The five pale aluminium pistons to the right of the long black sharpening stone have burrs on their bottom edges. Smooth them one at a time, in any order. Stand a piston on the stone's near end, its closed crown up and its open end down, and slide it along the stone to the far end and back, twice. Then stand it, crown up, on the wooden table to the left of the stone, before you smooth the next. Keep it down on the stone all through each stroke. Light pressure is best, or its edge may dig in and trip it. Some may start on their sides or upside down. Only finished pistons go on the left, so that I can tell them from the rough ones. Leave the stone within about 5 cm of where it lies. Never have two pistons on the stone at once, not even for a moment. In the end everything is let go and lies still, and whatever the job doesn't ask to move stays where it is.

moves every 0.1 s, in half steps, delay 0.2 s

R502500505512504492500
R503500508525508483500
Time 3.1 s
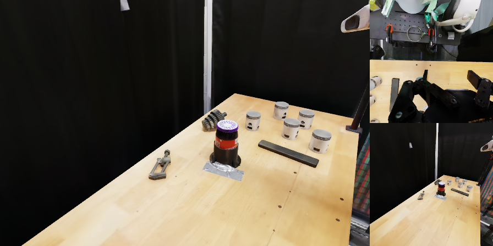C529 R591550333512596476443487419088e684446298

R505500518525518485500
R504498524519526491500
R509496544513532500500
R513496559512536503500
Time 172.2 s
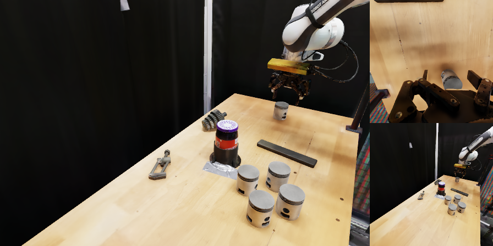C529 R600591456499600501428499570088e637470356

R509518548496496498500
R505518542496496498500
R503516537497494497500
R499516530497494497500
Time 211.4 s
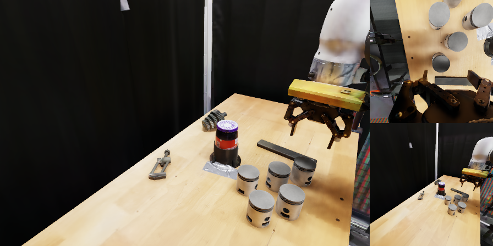C529 R581583372498600500426499567088e660446320

R508490501501506494500
R508500501501506494500
R508504501501506492500
R507504503501504492500
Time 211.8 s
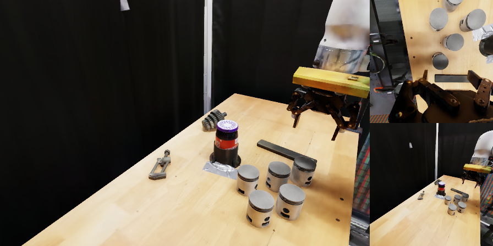C529 R581577372497600500426498567088e665445318

R505502502501504494500
R503502503500504496500
hold
R497500503
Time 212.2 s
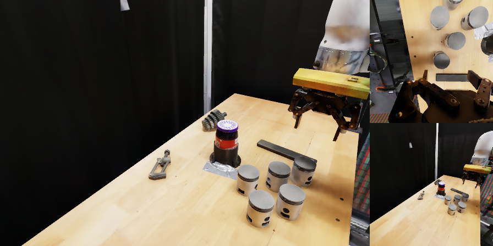C529 R582578371499600500427499568088e665445318

R496498505
R494498504
R496500505
R497502503
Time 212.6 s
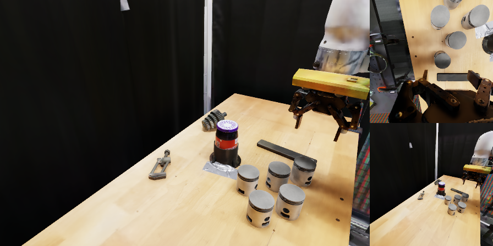C529 R582578371500600500428500569088e665445318

R499504502
R499504502
R499504502
hold
hold
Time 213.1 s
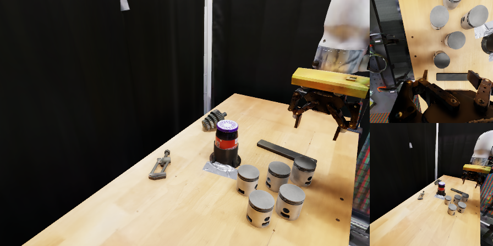C529 R582577372500600500428500569088e665445318

hold
hold
hold
hold
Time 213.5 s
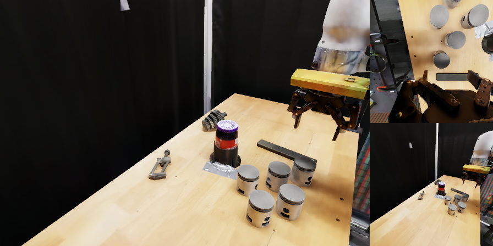C529 R582578372500600500428500569088e664445319

hold
hold
hold
hold
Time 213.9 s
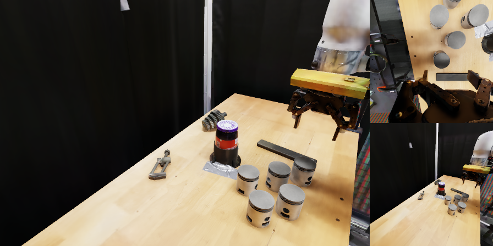C529 R582578372500600500428500569088e664445319

hold
hold
hold
hold
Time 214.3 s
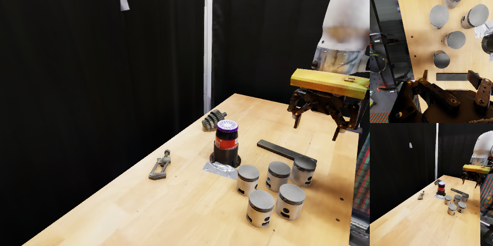C529 R582578372500600500428500569088e664445319

hold
hold
hold
hold
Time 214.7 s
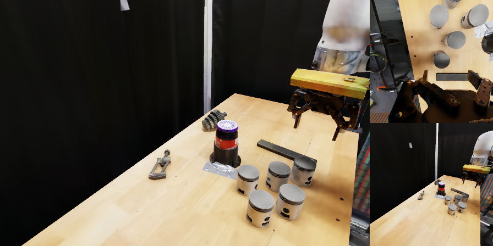C529 R582578372500600500428500569088e664445319

done
